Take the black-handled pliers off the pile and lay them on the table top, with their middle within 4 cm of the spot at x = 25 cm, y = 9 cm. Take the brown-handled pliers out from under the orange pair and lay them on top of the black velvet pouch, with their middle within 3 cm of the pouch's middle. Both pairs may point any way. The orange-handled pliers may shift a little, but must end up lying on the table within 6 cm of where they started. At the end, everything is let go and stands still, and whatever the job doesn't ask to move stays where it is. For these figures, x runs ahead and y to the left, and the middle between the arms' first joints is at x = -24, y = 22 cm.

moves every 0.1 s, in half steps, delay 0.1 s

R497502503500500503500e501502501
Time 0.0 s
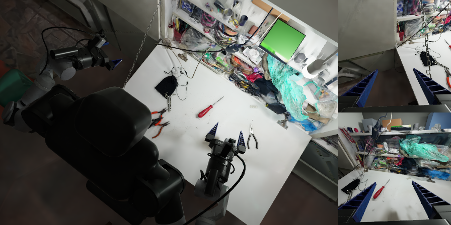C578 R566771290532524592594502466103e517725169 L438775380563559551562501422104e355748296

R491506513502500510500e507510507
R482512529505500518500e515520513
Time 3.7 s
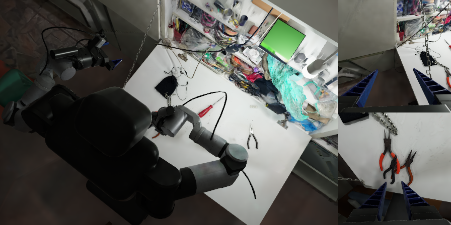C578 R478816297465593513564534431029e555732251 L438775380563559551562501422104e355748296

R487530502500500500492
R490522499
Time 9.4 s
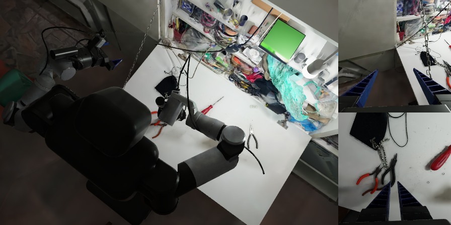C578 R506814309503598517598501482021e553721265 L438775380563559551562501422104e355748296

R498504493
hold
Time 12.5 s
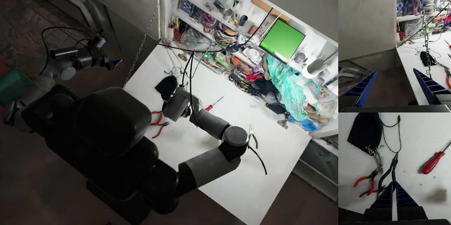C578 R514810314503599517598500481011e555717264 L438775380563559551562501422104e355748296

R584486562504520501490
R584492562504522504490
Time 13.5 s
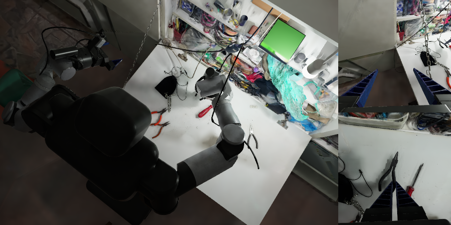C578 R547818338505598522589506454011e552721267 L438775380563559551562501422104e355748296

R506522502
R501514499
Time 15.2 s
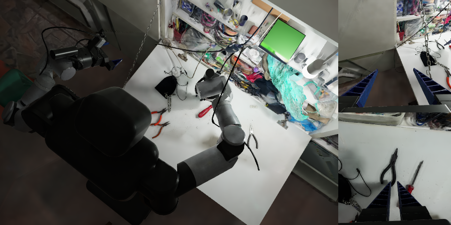C578 R545815334505598519588505453020e554719266 L438775380563559551562501422104e355748296

R429454450493494502500
R420468442492494500500
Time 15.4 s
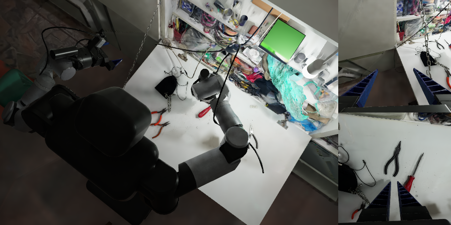C578 R538811329504599516589504454020e555716264 L438775380563559551562501422104e355748296

R417480440492492500500
R413490436490492502500
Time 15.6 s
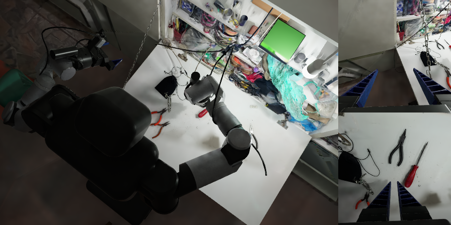C578 R529809323503599513590503456020e556715263 L438775380563559551562501422104e355748296

R414494434490492502500
R411500434490492502500
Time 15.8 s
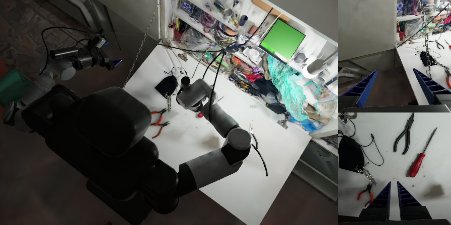C578 R523808317502599510590502457020e556715263 L438775380563559551562501422104e355748296

R410504433490492502500
R413510436492492500500
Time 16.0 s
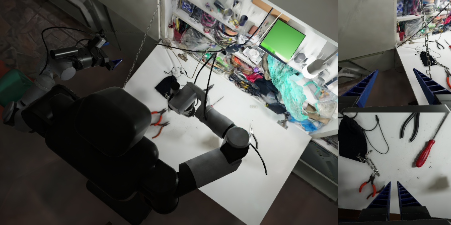C578 R511808309501600506591501459020e555717265 L438775380563559551562501422104e355748296

R415514436490494502500
R423518439492494503500
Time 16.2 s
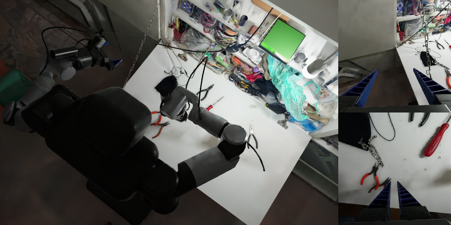C578 R503810303501600503592501461020e553719267 L438775380563559551562501422104e355748296

R430520446493494502500
R446518455494496500500
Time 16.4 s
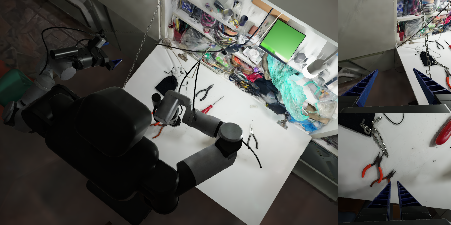C578 R495812297500600501593500462020e550722269 L438775380563559551562501422104e355748296

R458516466
R476510479
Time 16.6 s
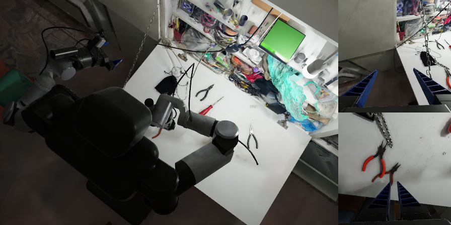C578 R492813294500600500593500463020e549724270 L438775380563559551562501422104e355748296

R485506487
R496502496
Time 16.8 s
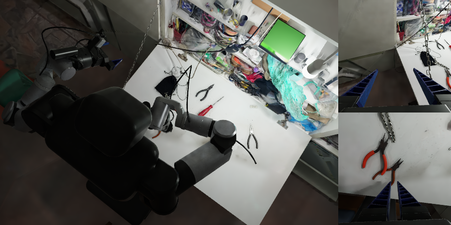C578 R490814292500600500593500463020e548726271 L438775380563559551562501422104e355748296

hold
hold
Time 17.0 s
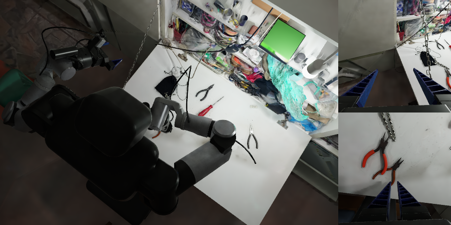C578 R489814292500600500593500463020e547726271 L438775380563559551562501422104e355748296

hold
R499514499508500497500
R497526497517500493500
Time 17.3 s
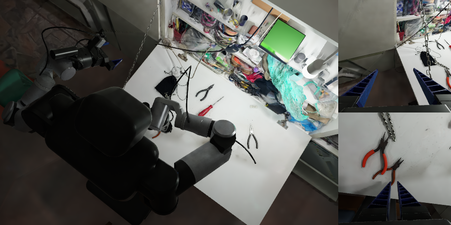C578 R490815293501600501593500463020e547726271 L438775380563559551562501422104e355748296

R495532490512498495500
R498534493508498497500
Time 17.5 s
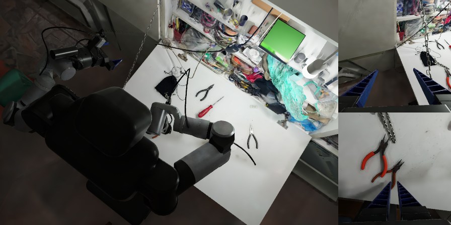C578 R489819292503600509593500464020e547729270 L438775380563559551562501422104e355748296

R500528497
R500522497
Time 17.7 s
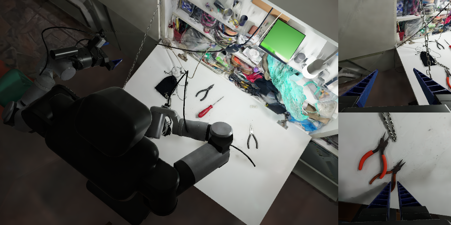C578 R489822292504599510593500464020e546731269 L438775380563559551562501422104e355748296

R500510503500502500480
R501504501500500500480
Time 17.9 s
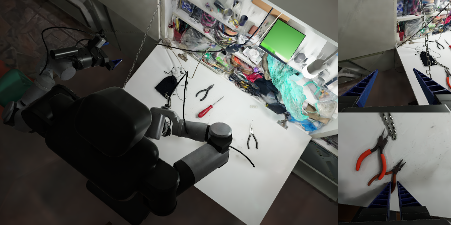C578 R489823292504599510593500464014e546731269 L438775380563559551562501422104e355748296

R501500501500500500492
R501500501500500500492
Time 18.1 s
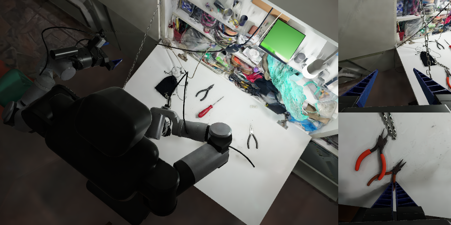C578 R489823292504599510593500464008e546732269 L438775380563559551562501422104e355748296

R501500501500500500492
R501500496
R504500490
R506496476
R508492467
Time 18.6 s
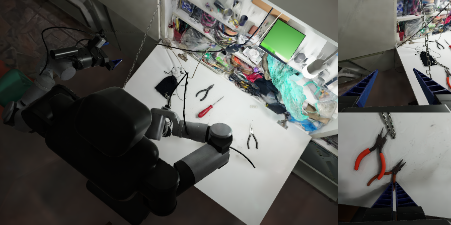C578 R490823290504599511593500464008e547731268 L438775380563559551562501422104e355748296

R510472477
R509452492
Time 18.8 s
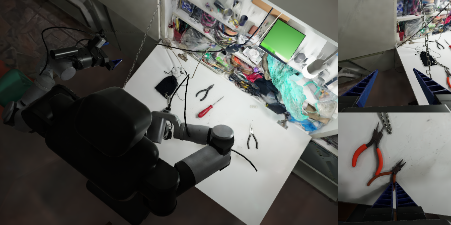C578 R491822287504599510593500464008e548731267 L438775380563559551562501422104e355748296

R508450509
R505458512
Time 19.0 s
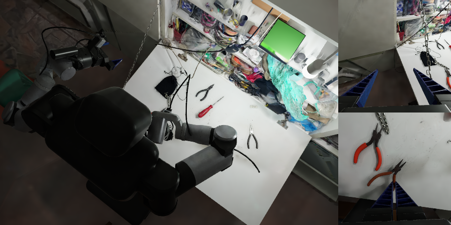C578 R492816287504599510593500464008e550728266 L438775380563559551562501422104e355748296

R503476508
R500492506
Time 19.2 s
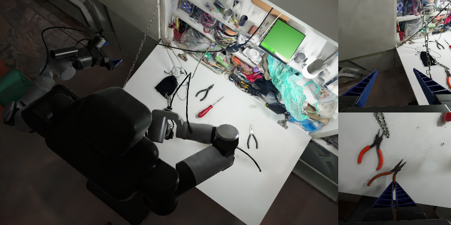C578 R492813287504599510593500464008e550726267 L438775380563559551562501422104e355748296

hold
hold
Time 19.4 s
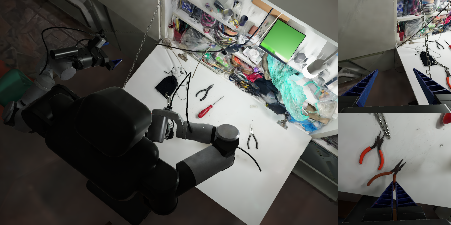C578 R492813288504599510593500464008e550726267 L438775380563559551562501422104e355748296

R502494515
R503490527
R504484562501502499492
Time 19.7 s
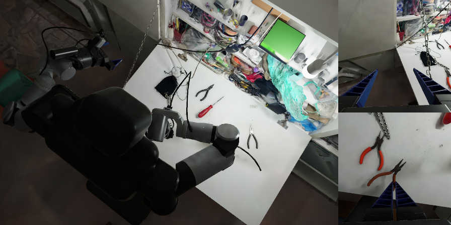C578 R492812290504599510593500464008e550725268 L438775380563559551562501422104e355748296

R504480586500504500492
R508478611503506500492
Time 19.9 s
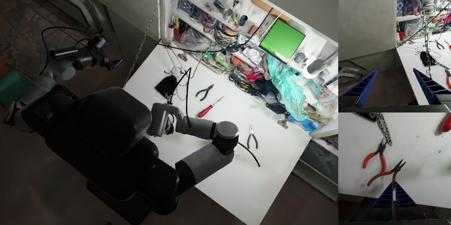C578 R492810297504600509593500463008e548723271 L438775380563559551562501422104e355748296

R510482618503508500492
R509488623501508499492
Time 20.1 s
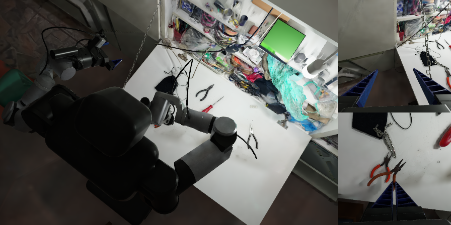C578 R493809309504600509592500461008e545721276 L438775380563559551562501422104e355748296

R509494626501508499492
R509502623501508499492
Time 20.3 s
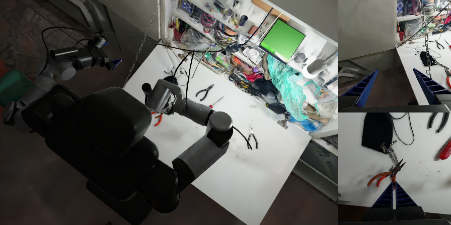C578 R494808321505600509591499460008e541720281 L438775380563559551562501422104e355748296

R511510617501510499492
R510522600501510499492
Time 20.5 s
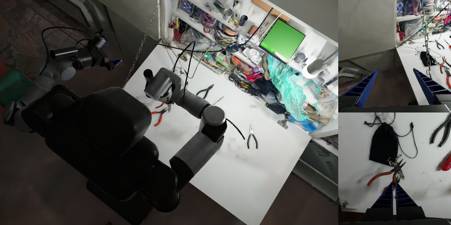C578 R494809333505599509591499458008e535721285 L438775380563559551562501422104e355748296

R511530587501508499492
R508534563
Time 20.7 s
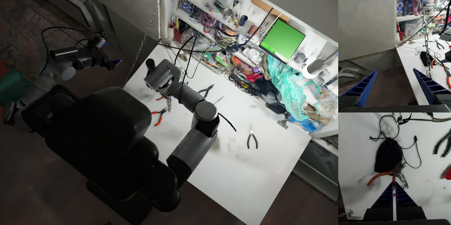C578 R495813341506599509590499456008e528722289 L438775380563559551562501422104e355748296

R505536545
R504532525
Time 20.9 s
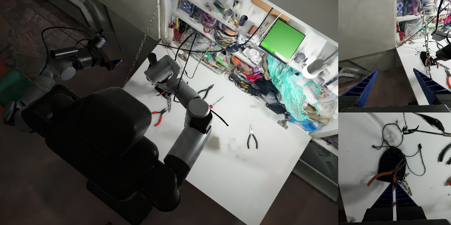C578 R495816347506599509589499455008e523724291 L438775380563559551562501422104e355748296

R503528511
R504518504
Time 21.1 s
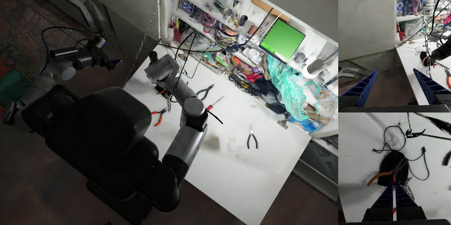C578 R496819348506599509589499455008e520725291 L438775380563559551562501422104e355748296

R500510500
R500504500
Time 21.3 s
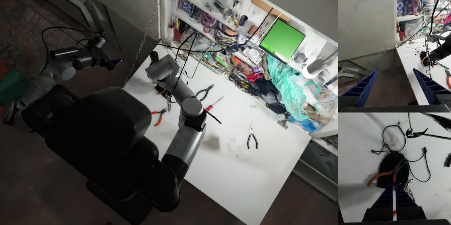C578 R496820348506599509589499454008e520726291 L438775380563559551562501422104e355748296

hold
hold
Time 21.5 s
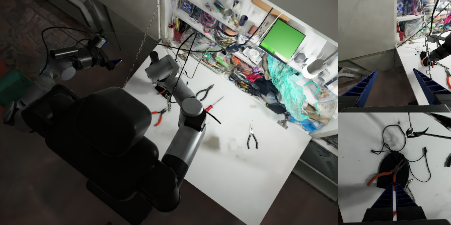C578 R496820348506599509589499454008e520726291 L438775380563559551562501422104e355748296

hold
R500500500500500500516
R500500500500502500516
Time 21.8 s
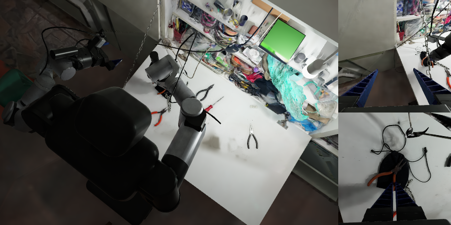C578 R496820348506599509589499454010e520726291 L438775380563559551562501422104e355748296

R500492500500502500513
R499484499
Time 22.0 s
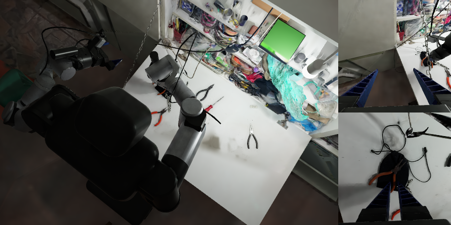C578 R496820348506599509589499454023e520726291 L438775380563559551562501422104e355748296

R499456499
R497432500
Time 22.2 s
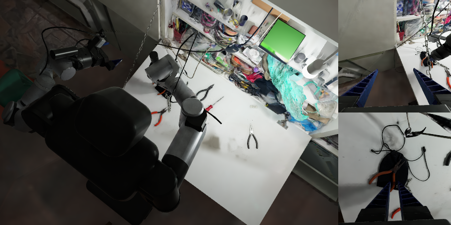C578 R496817347506599508588498453023e522724291 L438775380563559551562501422104e355748296

R496414502503498500536
R494410500503498500536
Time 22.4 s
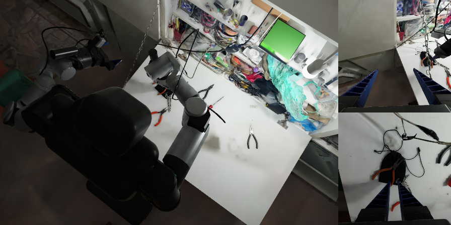C578 R496808347506599509588498453036e524720291 L438775380563559551562501422104e355748296

R496428502500498500523
R496450502500500500505
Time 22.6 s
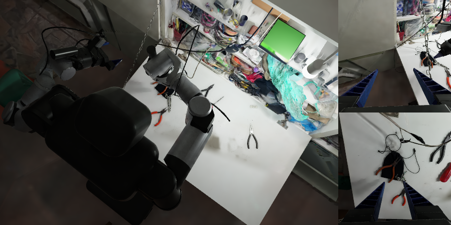C578 R495801347506599509589499454058e526716292 L438775380563559551562501422104e355748296

R499476501
R500490503
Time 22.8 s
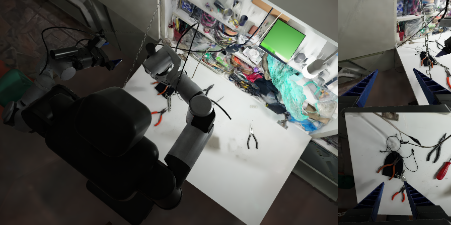C578 R495798347506599509589498454058e526715292 L438775380563559551562501422104e355748296

Re501488501
Re501488501
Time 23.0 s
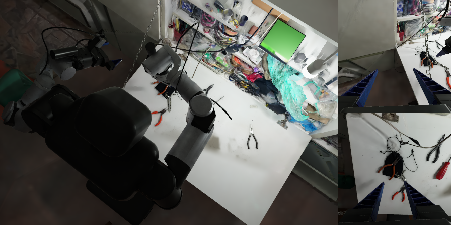C578 R494798347506599509589499454058e526714292 L438775380563559551562501422104e355748296

R504496501
hold
